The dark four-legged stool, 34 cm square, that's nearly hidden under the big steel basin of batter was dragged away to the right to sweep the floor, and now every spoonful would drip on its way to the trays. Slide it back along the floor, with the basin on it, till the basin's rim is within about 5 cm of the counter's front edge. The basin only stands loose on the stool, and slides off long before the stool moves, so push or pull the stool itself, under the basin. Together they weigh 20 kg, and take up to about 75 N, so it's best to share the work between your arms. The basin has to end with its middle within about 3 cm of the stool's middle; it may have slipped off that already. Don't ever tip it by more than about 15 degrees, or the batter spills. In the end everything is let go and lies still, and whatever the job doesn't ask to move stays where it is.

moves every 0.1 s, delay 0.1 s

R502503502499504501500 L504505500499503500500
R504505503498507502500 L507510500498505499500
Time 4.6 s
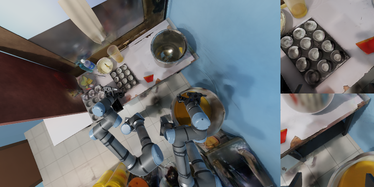C581 R558707263503587549600502491088 L421711275506588546599499490087

R509511507495515505500 L516521500497511499500
R513516510493522507500 L523531500495515498500
R519523514491531510500 L533542500494521496500
R523528516490538512500 L540551500493526495500
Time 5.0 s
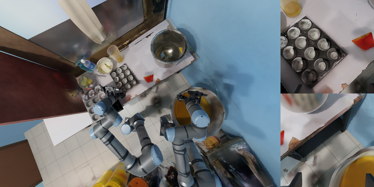C581 R560710265505589545597506478088 L425717275511590543598497480087

R526531518489543512500 L545557498493529494500
R527533519489546513500 L548561497493531494500
R528534520490548512500 L550562496494532493500
R528535520490549511500 L551563495495532493500
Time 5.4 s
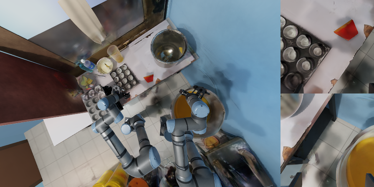C581 R566718269510594534582512444088 L435730274525591533590491458087

R529536520491550511500 L551563494496532492500
R529536520491550510500 L551562493496531491500
R529536520492550509500 L551562492497531490500
R529536520492550508500 L551562490498530489500
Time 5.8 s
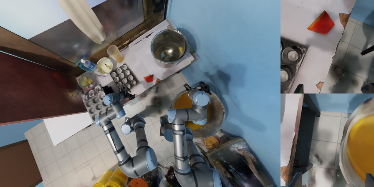C581 R573726274513597522551512415088 L447745273538590522575484436087

R529536520493551507500 L551562489499530488500
R529536520493551507500 L551561487500529488500
R530536520494551506500 L552561486501528487500
R530537520494551505500 L552560485502527487500
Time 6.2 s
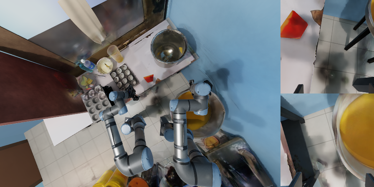C581 R580735279513599510511509401088 L460760271551586510555477420087

R530537520495551504500 L552560484504526486500
R530537521495551504500 L552559483505526485500
R530537521495552503500 L552559481506525484500
R530538521496552502500 L552558479506524484500
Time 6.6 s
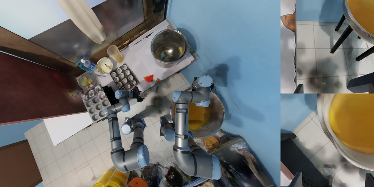C581 R587744284512599500469504405088 L472775267561579500533474409087

R530538520496552502500 L552557476507523483500
R530538520496552501500 L552556474508522483500
R531538520496552500500 L551555472510522482500
R531538520496551500500 L551554470511521482500
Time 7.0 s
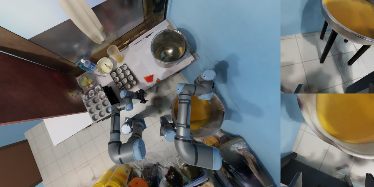C581 R594753289509599492432500427088 L484788261571570491511477403087

R531539520496551499500 L551552468513520481500
R531539520496551499500 L551551465514519481500
R529536519496548498500 L547546465514517482500
R527534518497545498500 L543541465514516483500
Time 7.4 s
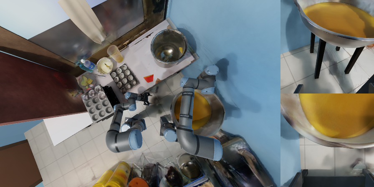C581 R601762293505599486408499462088 L496801254579559486492487401087

R522528515497537498500 L535533470512512486500
R518523512498530499500 L528526475510510489500
R512515508499520499500 L519517483507506492500
R507509505499512500500 L512510489504504495500
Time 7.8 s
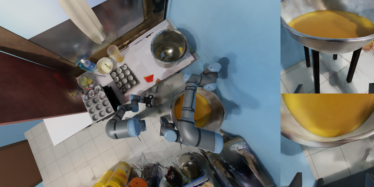C581 R606768297501599483400500491088 L504809247584552483481498402087

R504505502500506500500 L507505494502502497500
R502502501500503500500 L503502497
L502501498
hold
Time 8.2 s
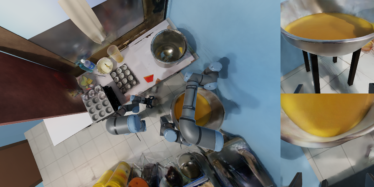C581 R607770297501598483400500496088 L506810246585550482479500402087

hold
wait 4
R495506499500497500500 L502503498499502503500
R489511498500495500500 L504507496498503507500
R477523495500490500500 L510515490496506514500
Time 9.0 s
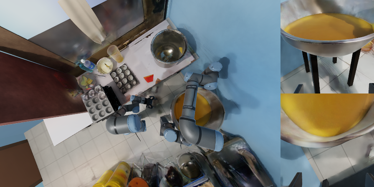C581 R607770297501598483400500496088 L507810245584551481479499402087

R466533492500485500500 L515521486494508520500
R453544489500479500500 L521528481494509527500
R442553487501474500500 L526534477494509533500
R435560484501470500500 L531535475497506537500
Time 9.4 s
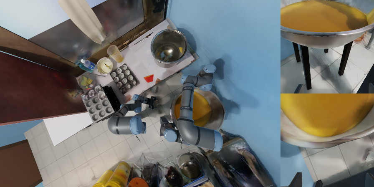C581 R599779296503598483402500483088 L510816241572563473473490404087

R431564482502468501500 L534536474500503538500
R428565480503466501500 L538532475505498537500
R426564479504465501500 L541528475509495535500
R430566475503466501500 L538523472513490531500
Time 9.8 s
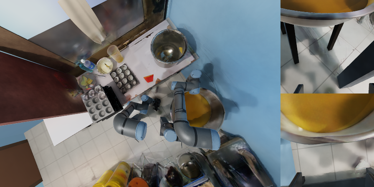C581 R582794292506599486410499457088 L518824234548583471475481405087

R435568472502467500500 L534520469516485529500
R455574472501475500500 L541516471517483522500
R474579474500483500500 L549513475518483517500
R492575476499490500500 L555510482516487510500
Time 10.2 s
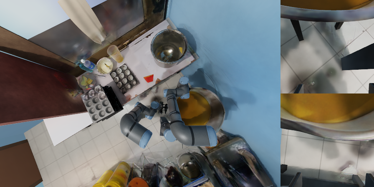C581 R568811286509599490423500436088 L528829227530595487489489401087

R503568478499494500500 L559508489513491505500
R510554479499497500500 L555507493508495502500
R514543479 L549507496505497501500
R514531482 L539506498
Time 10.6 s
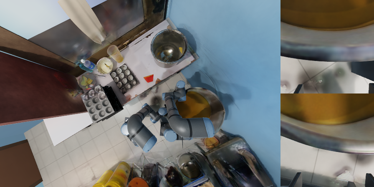C581 R568827281509599490426500433088 L541831224526597498497499400087

R513523484 L531506499
R509515489 L520504500
R506509492 L512503500
R504505495 L506502501
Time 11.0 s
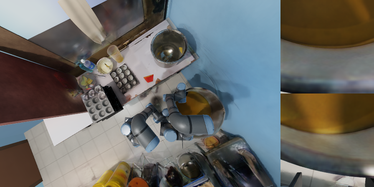C581 R571832278509599489426499433088 L548833224526597499497500400087

R502503497 L503501501
R501501498
R501501498
hold
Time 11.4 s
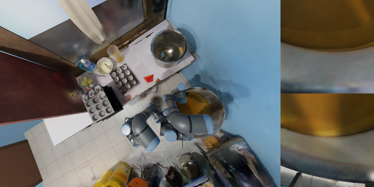C581 R572832277509599489426499433088 L549833224526597499497500400087

hold
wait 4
R502499499 L502500500
R503499497 L504499500
R505498495 L506498500
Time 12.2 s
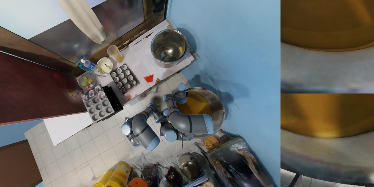C581 R572833277509599489426499433088 L549833224526597499497500400087

R506497494 L508497500
R506496494 L508497499
R506496495 L508498499
R505496497 L506498500
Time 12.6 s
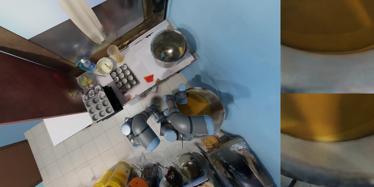C581 R573832275509599489426499433088 L550832224526597499497500400087

R505496499 L505498502
R506496501501502500500 L505498504500502500500
R508496503 L505498506
R510496505501503500500 L507497508500504499500
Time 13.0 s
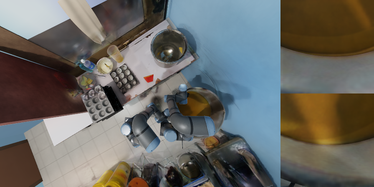C581 R574832275509599489426499433088 L551832224525597499497500400087

R514497507500504499500 L508497511500504499500
R516498507500505499500 L510497512500505499500
R518499508500506499500 L511497514500505499500
R520500508500506500500 L512497515500506499500
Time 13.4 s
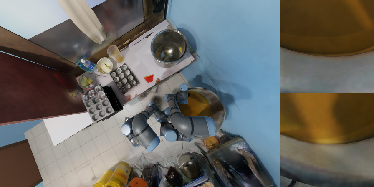C581 R577831277509599490424500436088 L552832226525597498493500400087

R521500508500506500500 L513497515500506499500
R521500508499506500500 L513498516500506499500
R521500507499506500500 L513498515500506499500
R521499507499506500500 L514498515500506499500
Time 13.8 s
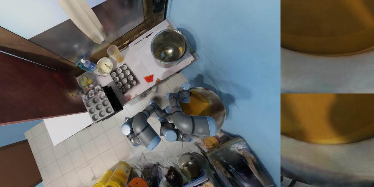C581 R582831279508599489420500439088 L554832230524597497489499401087

R521499507499506500500 L514498515500506499500
R521499507500506500500 L514498515500506499500
R521500507500506500500 L515498515501506498500
R521500507500506500500 L515498515501506498500
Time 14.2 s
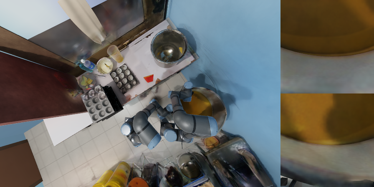C581 R587830281508599489418500443088 L556832233524597495484499401087

R521500507500506500500 L515498515501506498500
R521500507499506500500 L515497515500506499500
R521500507499506500500 L516497515500507499500
R521500507499506500500 L516497515500507499500
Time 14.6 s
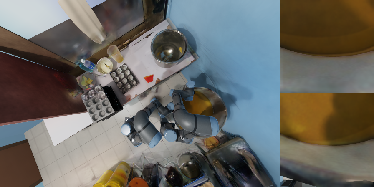C581 R592830283507599488415500447088 L559832237524597495479500402087

R521500507500506500500 L516497515500507499500
R522500506500506500500 L517497515500506498500
R522499506500507500500 L519497517500507498500
R522499506500507500500 L520497517500507498500
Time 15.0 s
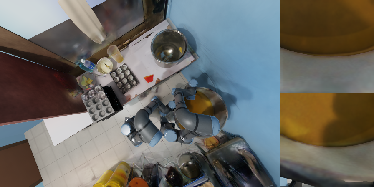C581 R597830285506599488413500452088 L560833239523597493476499403087

R522499506500507500500 L522497518500508498500
R522500506500506500500 L523496518500508498500
R522500506500506500500 L524496519500508498500
R522499506500506500500 L527496522500510498500
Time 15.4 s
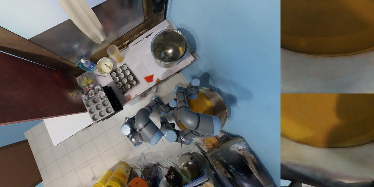C581 R602830286506599488410500456088 L562833242522597492472499404087

R522498506500506500500 L528495521501509497500
R522498506500506500500 L530495523500510497500
R522499506499506500500 L534495527500512498500
R522499506499506500500 L534493524500511497500
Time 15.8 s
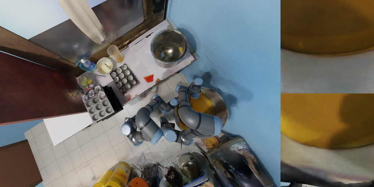C581 R607830287505599488408500461088 L564834244522597491468499405087

R522499506499506500500 L533493523500511497500
R522498506500506500500 L535493524500511497500
R521497505500506500500 L538493528500513497500
R517497504500505500500 L537492524500511496500
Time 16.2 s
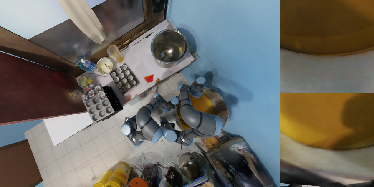C581 R613830289504599487406500465088 L565834246521597490466498406087

R516497504500505500500 L539492525500511496500
R515497503500504500500 L539491524500511496500
R514497503500504500500 L540491525501511496500
R514497503500504500500 L538490522501510496500
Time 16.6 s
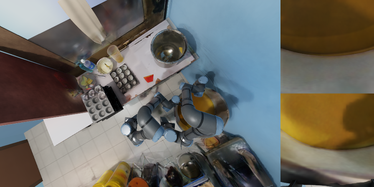C581 R616829290504599487405500469088 L567834248520597490462498407087

R513497503500504500500 L540491523501511496500
R513498503500504500500 L537491520500509496500
R511498502500503500500 L536491519500509496500
R510499502 L537491520500510496500
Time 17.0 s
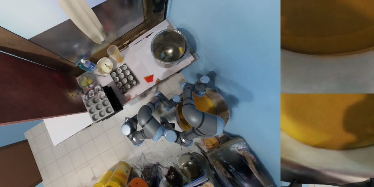C581 R619828290504599487404500472088 L569834251520597489459498409088

R509499502500502500500 L535490517501508495500
R509499502500502500500 L535490517501508496500
R508498502 L533490514501507496500
R508498502500503500500 L534490515501508496500
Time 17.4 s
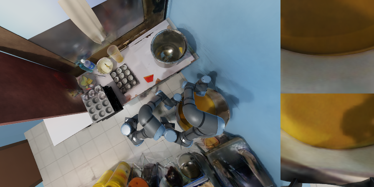C581 R622828291503599487404500473088 L572834253519597488456498410088

R507497501 L531491512501506496500
R505497501 L526492508500505496500
R505497501 L526492509500506497500
R504497501 L526491508500505496500
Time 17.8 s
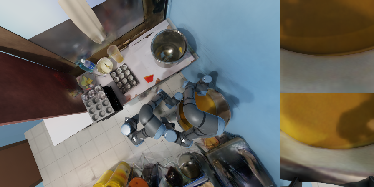C581 R623827291503599486403500475088 L573834255520597488454498411088

R504498501 L527491508500505496500
R504498501500501500500 L528490509500506496500
R504497501 L526490507501505496500
R504497501 L525490506501504496500
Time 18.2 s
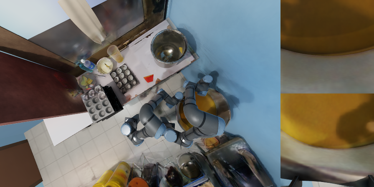C581 R624827291503599486403500475088 L575834256519597487452498412087

R504497501500502500500 L522491504500504496500
R504497501 L517493501500502497500
R504497501 L515494501500502497500
R504497501 L516494501500503497500
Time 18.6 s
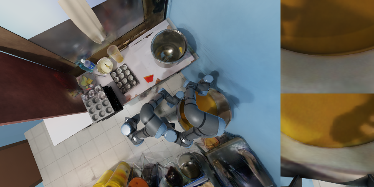C581 R625826291503599486403500476088 L577834257520597487451499413087

R504497501 L517493502500503497500
R504497501 L517493502500503497500
R503497501500501500500 L516494501500502497500
R502497501 L516494501500502497500
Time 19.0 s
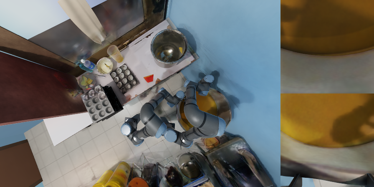C581 R626825291503599486403500477088 L578834258520597487450498413087

R502497501 L515494500500502497500
R501496501 L512495498
R501496501 L510495497
R500496501 L508496497
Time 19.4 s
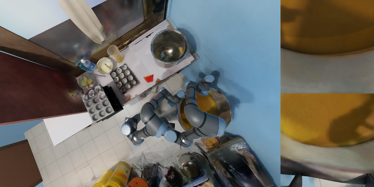C581 R626825291503599486403500477088 L579834259521597487449499414087

R500496501 L508496497
R500496501 L507496497
R500495501 L507497497
R500500500 L500500500500500500500
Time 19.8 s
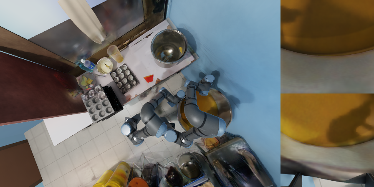C581 R626825291503599486403500478088 L579833259521597487449499414087

hold
L499500500
L498500501
L498501501
L498501501
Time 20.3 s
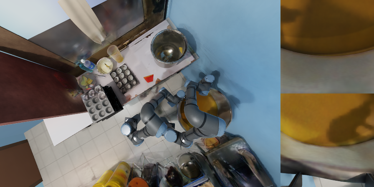C581 R626825291503599486403500478088 L579834259521597487449499414087

L498501501
hold
hold
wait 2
R498498503500500500485 L494499507500500500484
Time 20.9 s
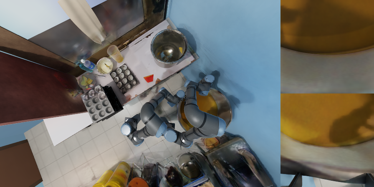C581 R626825291503599486403500478088 L579834259520597487449499414087

R497498507500500500485 L489499513500500500484
R497492510500500500485 L475505523499500497484
R498486514 L462511530499500495490
R497479517499500500494 L449529532501504489493
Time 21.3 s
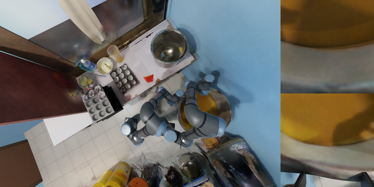C581 R626824292503599486402500478073 L575835263521597486449499414071

R497472520 L440545532503507484500
R491467526501499500500 L443563524510514482500
R486464532503498499500 L448577516517520482500
R475467538506496499500 L463584506525527485500
